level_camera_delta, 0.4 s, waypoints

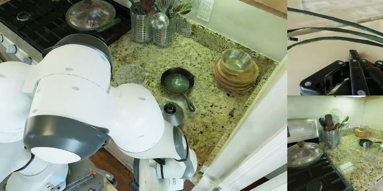R 73 931 294, 14 81 57, -74 -30 61, 0. Camera 852, 0 83 56, 100 0 0

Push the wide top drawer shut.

R508504507503501500500
